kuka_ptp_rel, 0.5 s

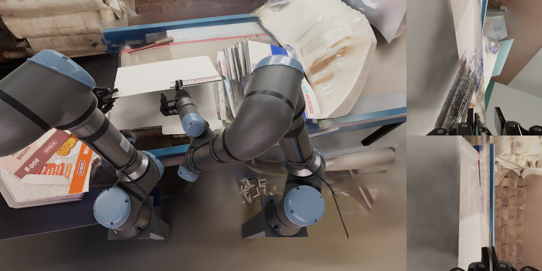R joints -22 -122 -122 33 42 -64, 533 128 177, 90 26 -35, 34 6 94, 5. L joints -31 -106 -118 -116 25 53, 491 394 178, 57 -81 -15, 34 7 94, 27. Camera -130 19 941, 47 -1 -88, -1 -100 0

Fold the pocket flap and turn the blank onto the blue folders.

R: PTP_REL {A1 0.06, A2 0.12, A3 -0.07, A4 -0.06, A5 -0.06, A6 0.05}
R: GRIP(0.0)
L: PTP_REL {A1 6.69, A2 -0.40, A3 3.38, A4 -6.83, A5 6.35, A6 4.38}
L: GRIP(34.9)
